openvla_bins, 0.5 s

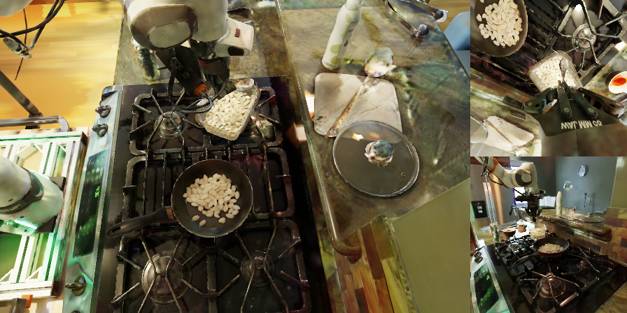R -39 -161 769, 6 42 91, -58 -72 38, 7. Camera 798, 0 -46 -89

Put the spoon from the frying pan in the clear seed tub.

128 136 143 128 128 129 0
